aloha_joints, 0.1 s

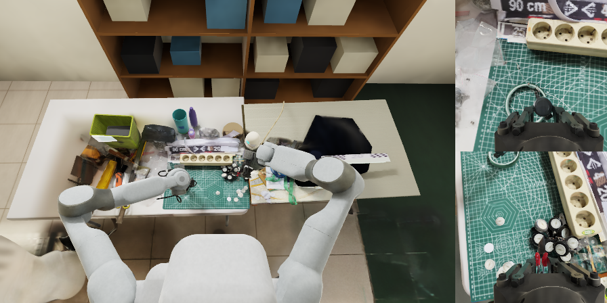R joints 43 60 -117 83 75 -14 -30, 524 -127 81, 6 34 -94, 98 -18 0, 21. L joints -15 -50 76 -98 -138 12 -63, 484 142 59, 31 4 -95, 12 -99 0, 31. Camera 59 -45 1292, 44 -2 -90, -1 -100 1
[-0.254, -0.876, 1.332, -1.711, -2.412, 0.207, -1.103, 0.35, 0.757, 1.039, -2.049, 1.445, 1.304, -0.249, -0.530, 0.23]

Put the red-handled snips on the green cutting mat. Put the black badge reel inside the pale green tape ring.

[-0.229, -0.845, 1.324, -1.699, -2.381, 0.229, -1.069, 0.00, 0.743, 1.074, -2.031, 1.457, 1.315, -0.263, -0.507, 0.00]
